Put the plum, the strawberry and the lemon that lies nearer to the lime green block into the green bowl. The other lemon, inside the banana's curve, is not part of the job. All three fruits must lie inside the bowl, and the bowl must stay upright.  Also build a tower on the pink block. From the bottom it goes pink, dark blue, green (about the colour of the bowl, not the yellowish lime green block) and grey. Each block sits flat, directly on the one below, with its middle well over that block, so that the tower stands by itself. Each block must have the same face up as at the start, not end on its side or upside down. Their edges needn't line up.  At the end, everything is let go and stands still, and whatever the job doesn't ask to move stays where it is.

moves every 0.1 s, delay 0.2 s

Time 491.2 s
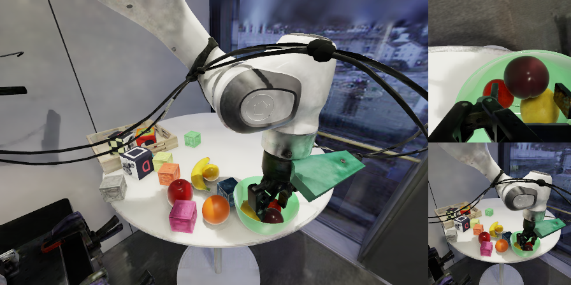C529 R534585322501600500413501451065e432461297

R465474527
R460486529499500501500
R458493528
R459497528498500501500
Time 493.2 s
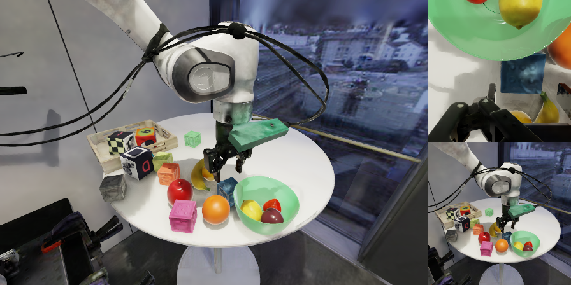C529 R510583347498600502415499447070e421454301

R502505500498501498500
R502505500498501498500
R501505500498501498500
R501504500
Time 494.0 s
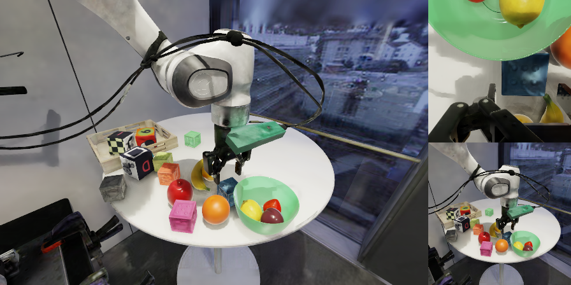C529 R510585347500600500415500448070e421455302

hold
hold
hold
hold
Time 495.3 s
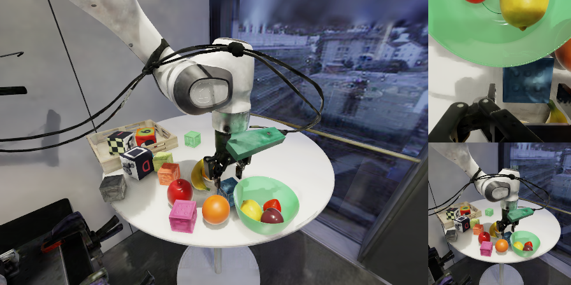C529 R510589347500600500414500448070e424456303

R500513500499500500460
R500505500500500500460
R501501500500501500460
R501499501500501500460
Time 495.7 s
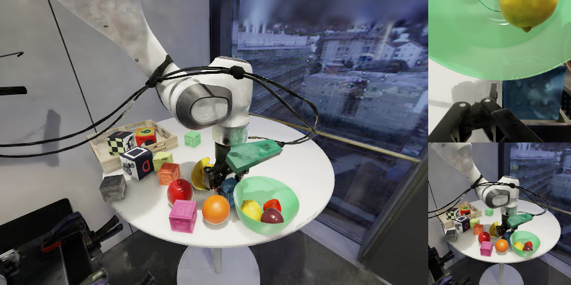C529 R510596347500600500415500448062e427459304

R500499500500501500460
R500499500500501500460
R500499500500501500460
hold
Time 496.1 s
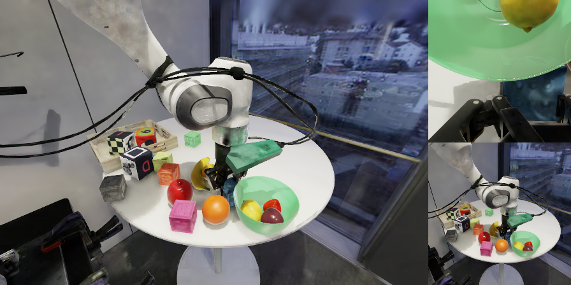C529 R510596347500600500414500448048e427459304

hold
hold
hold
R500493504
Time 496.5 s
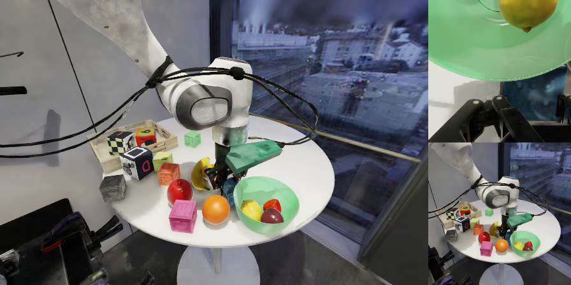C529 R510596347500600500414500449048e427459304

R500487509
R500477510
R499468511
R498454507
R496443503
R496453500
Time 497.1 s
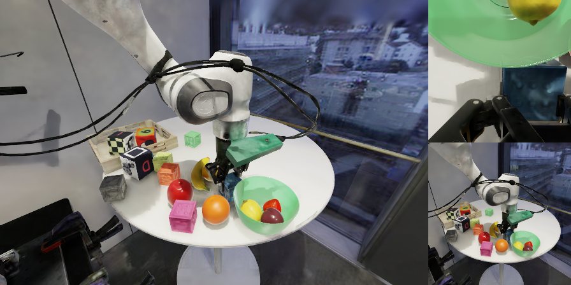C529 R511592350501600501414501449048e425458304

R494468499
R493484499
R493495499498499503490
R494499499498499503490
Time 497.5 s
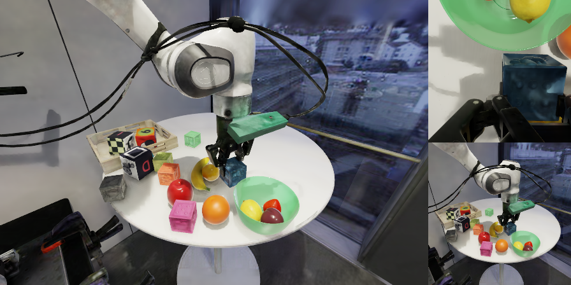C529 R512579350502600501414502449048e420454302

R494499499
R497498500
R499497501
R501497501
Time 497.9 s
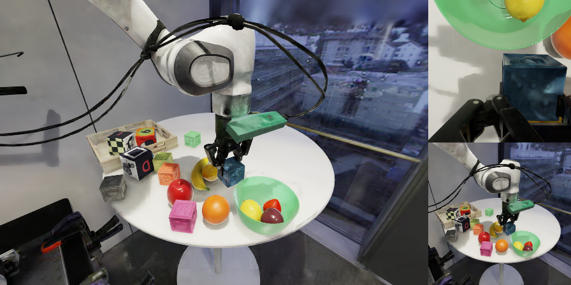C529 R510580350500600500414500449048e420454302

R501497500
hold
hold
hold
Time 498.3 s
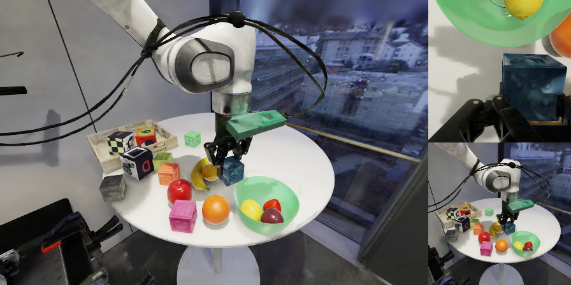C529 R510579350499600499414499448048e420454302

hold
R499487498
R497474497
R487470489
R478471482
R468483474
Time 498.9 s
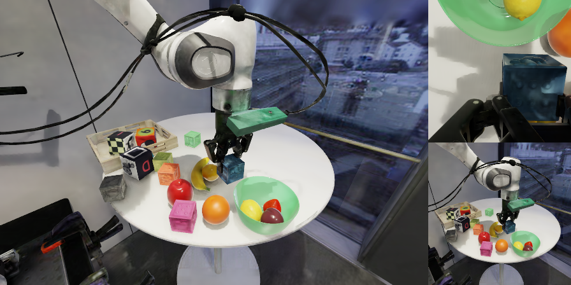C529 R510575350499600499414499448048e417452300

R461494468
R456502465
R457505465
R458505466502499498490
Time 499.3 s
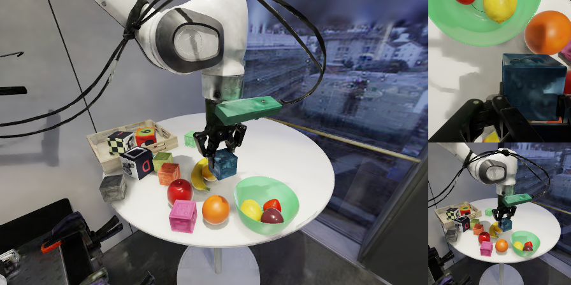C529 R501571343497600498414497449048e410448296

R460505466503499497490
R461505467503499496490
R464505470503499496490
R471504476503498497490
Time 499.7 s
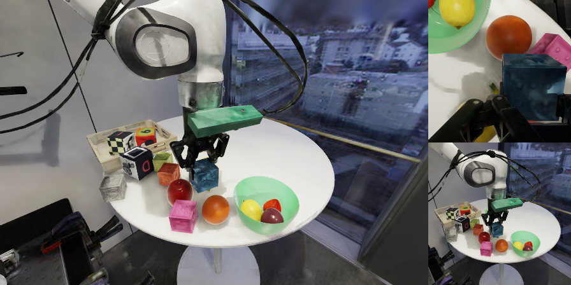C529 R491572336497600497414496450048e402445292

R479509482503498497490
R487513487503498497490
R491517490503499497490
R494517492503499497490
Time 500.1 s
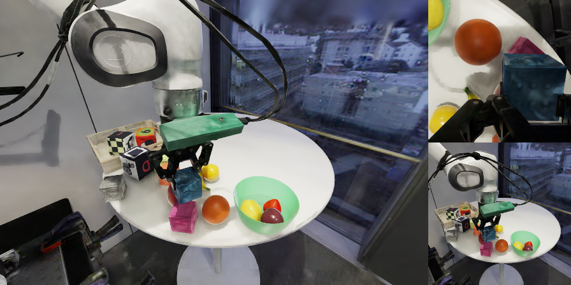C529 R483574329497600498414496449048e395443288

R497513494502499497490
R500511495502499497490
R502511497502499498490
R503512497502499498490
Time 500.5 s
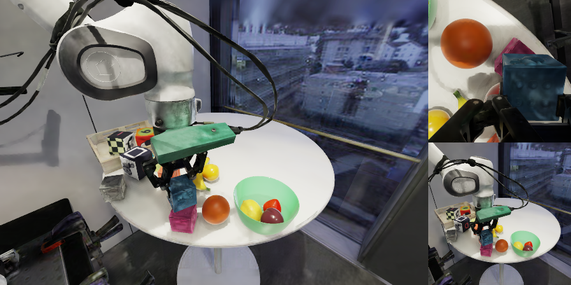C529 R480578328498600498414497449048e394443288

R504514497502499498490
R504516498502499498490
R504515498502499498490
R505512498502499498490
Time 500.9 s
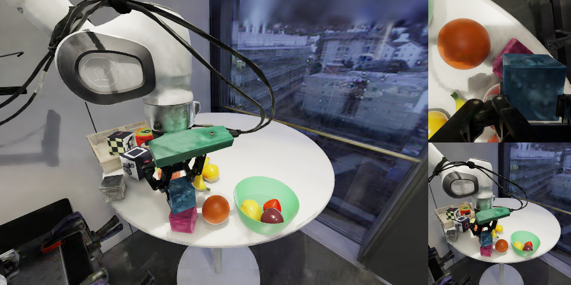C529 R480579327498600498414497449048e395443288

R505510498502499498490
R505508498502499498490
R505507498502499498490
R505506498502499498490
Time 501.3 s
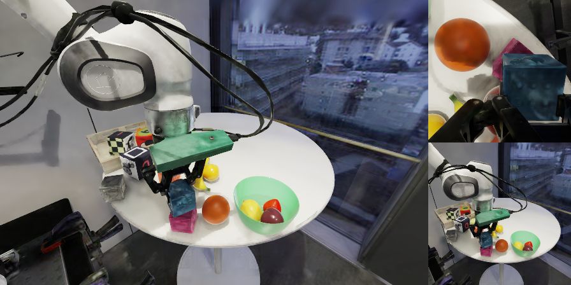C529 R480581327498600498414497449048e396443289

R503506498
R501504499
R500502500
hold
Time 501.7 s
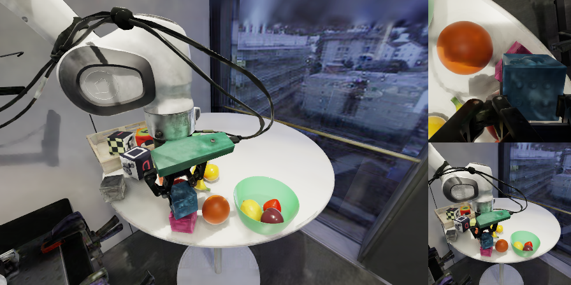C529 R481582327500600499414499448048e397444289

R500499502
hold
R500500501
R500501501
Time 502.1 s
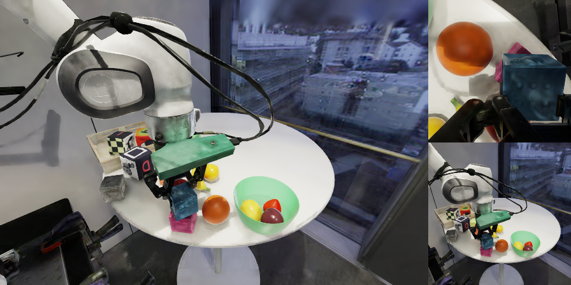C529 R481583327500600500414500448048e397444289

R500501501500500500531
R500501501500500500531
R500501501500500500531
R499501501500500500524
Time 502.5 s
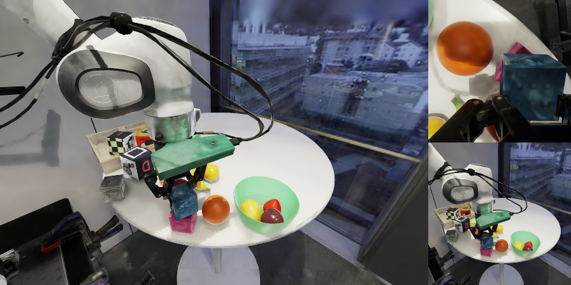C529 R481583327500600500414500449056e397444289

R499489501500500500515
R499476500500500500505
R499462508
R497451515
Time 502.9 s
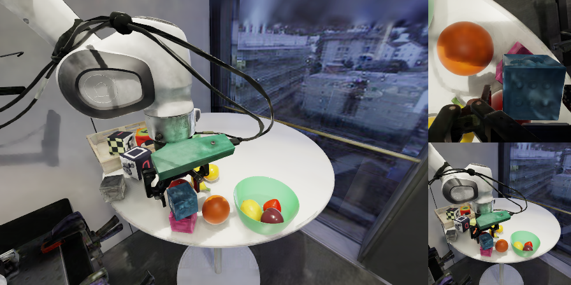C529 R481582327500600500414500449080e396443288

R495459528499496501500
R492472539499493501500
R491487546499493502500
R491497548499493503500
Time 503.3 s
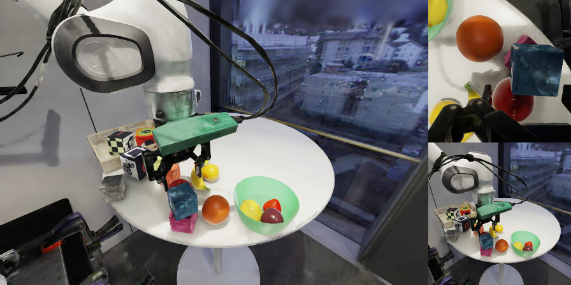C529 R482572333502600501417502445079e392443287

R494502548498494503500
R496504549498494503500
R498505550498495503500
R498505550498495503500
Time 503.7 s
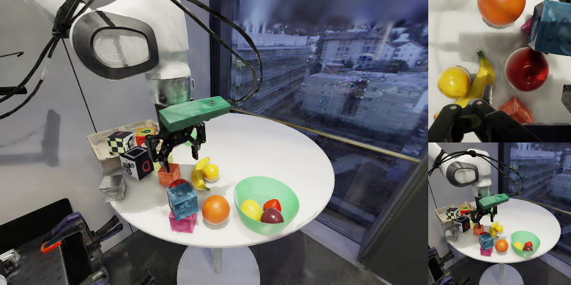C529 R480571347502600502422503437079e394443290

R499505550497495502500
R498505550497495502500
R499505550497494502500
R499505549497494502500
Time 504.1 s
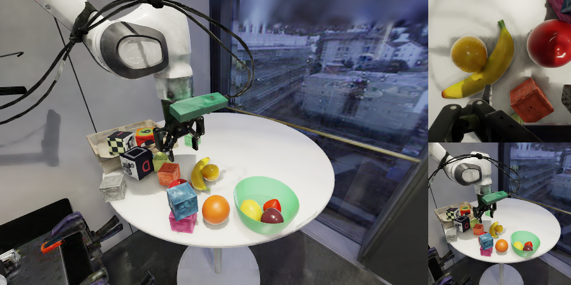C529 R479573361501600503428503431079e399445296

R500505549496494502500
R501505548496494501500
R501505548496494501500
R502505548495494500500
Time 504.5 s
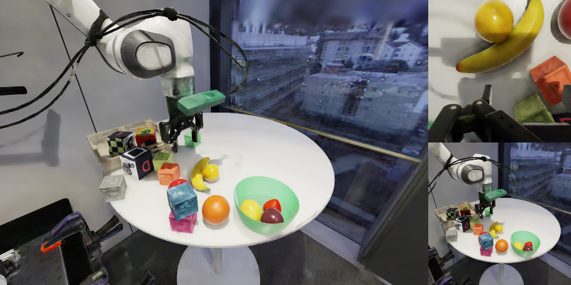C529 R477574374500600504433503426079e404447301

R502504548495494500500
R502504548495494500500
R502504549496494500500
R502505549496494500500
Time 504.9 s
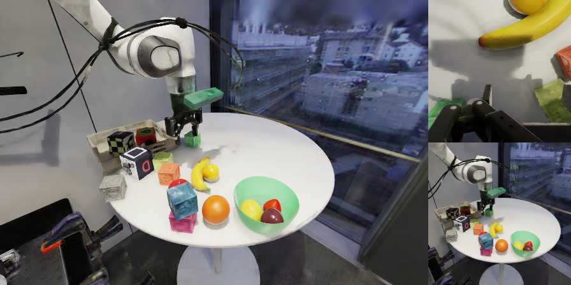C529 R477576389500600503439503421079e409451308

R502505549496494500500
R502505549495494499500
R503505549495494499500
R503505548495494499500
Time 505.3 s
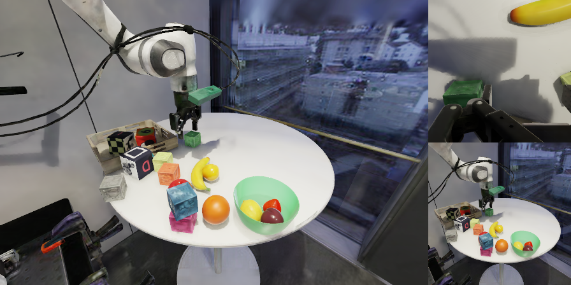C529 R476578403499600504446503416079e414456315

R504503535496497499500
R505503531496496499500
R505502527496496499500
R504501526496495499500
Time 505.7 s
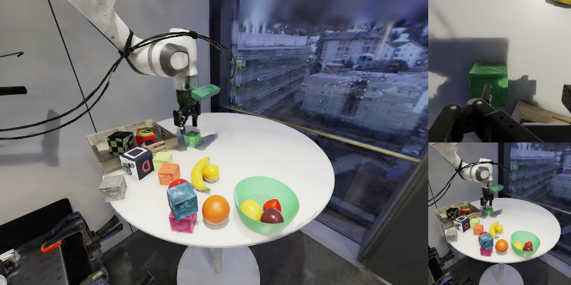C529 R475580417499600503453502412079e418463323

R503500520496495499500
R503503516496497499500
R503505511496498499500
R503506509496499499500
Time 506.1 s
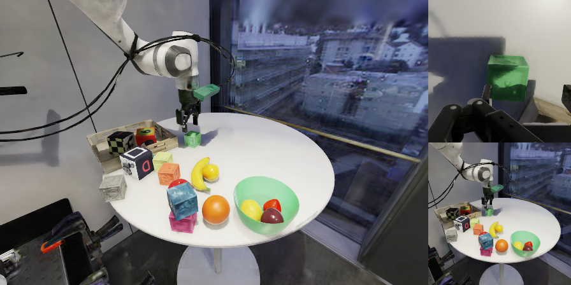C529 R475581424499600503456502410079e421467327

R503506508496499498500
R502506507496499498500
R502505507496499498500
R502504507496500498500
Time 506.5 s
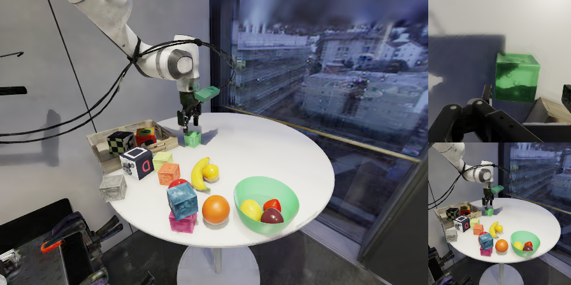C529 R475584426498600503457502410079e422470329

R503503506496500498500
R503501504496501498500
R503499502496501498500
R503497500496501498500
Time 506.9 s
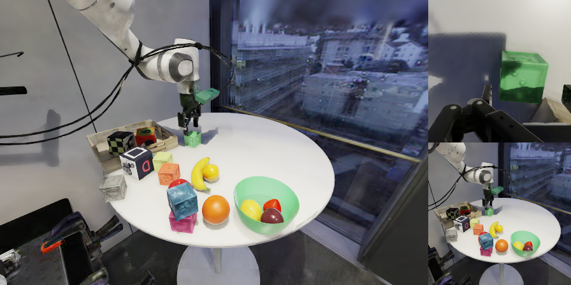C529 R475586428498600503458502409079e422472330

R503496499496501498500
R503496499496501498500
R503496499496501498500
R502497500497501498500
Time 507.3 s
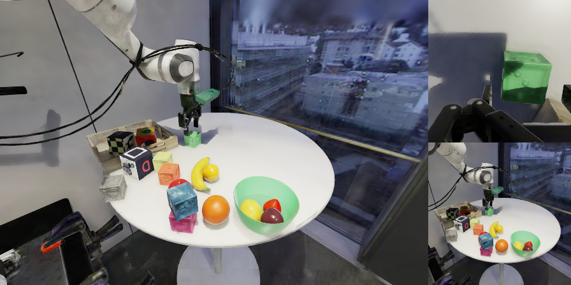C529 R475586428498600502458501409079e423472331

hold
hold
hold
hold
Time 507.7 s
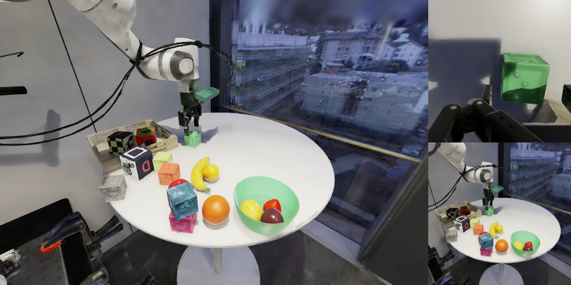C529 R476585428500600500458500409079e422472331

hold
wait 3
R500504499500504500500
R500508499500509500500
R500519501500508500500
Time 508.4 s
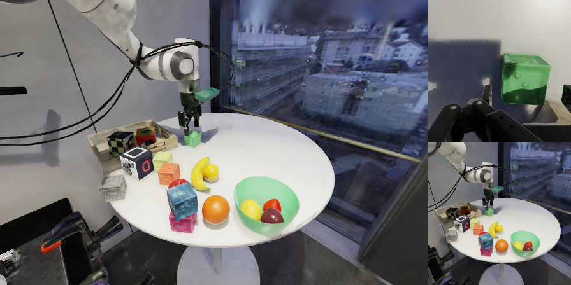C529 R476585428500600499456499410079e423473332

R500529502500505500500
R499532503
R500531503
R501521504503500499460
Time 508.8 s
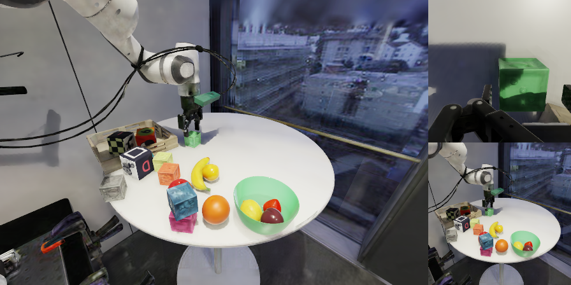C529 R476590427499600498451497413079e423474333

R502511504503500499460
R502503504503500499460
R502499504502500499460
R501499503502500499460
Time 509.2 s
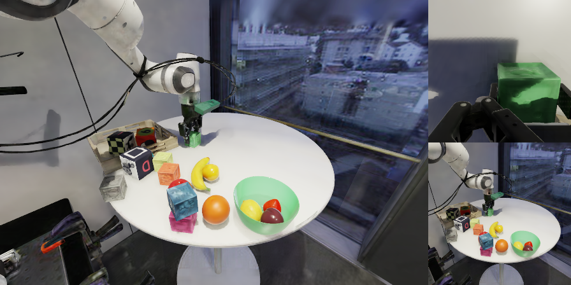C529 R475597427499600498450497413061e424477334

R500500502502500499460
R500500502502500499460
R500501501501500499460
hold
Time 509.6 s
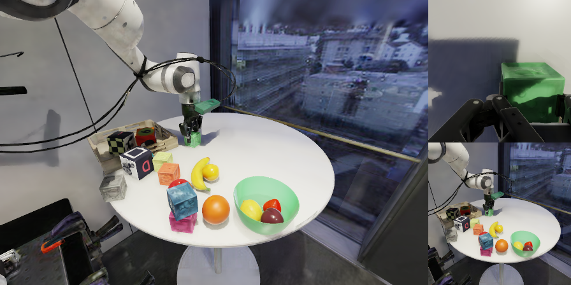C529 R476596428499600499450499413048e424477334

R499501498
R499501498
R499501498
R499485498
R499470498
R499452498
R498437497
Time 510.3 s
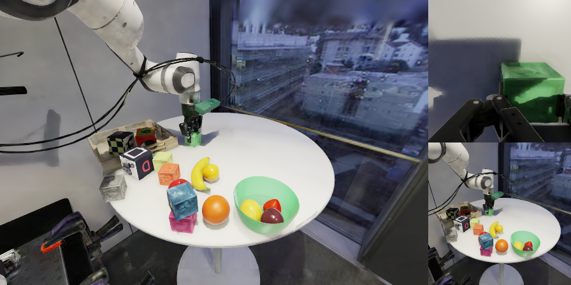C529 R476596428500600500450500413048e424477334

R495448494
R493464494
R492482495498500503490
R492493495498500504490
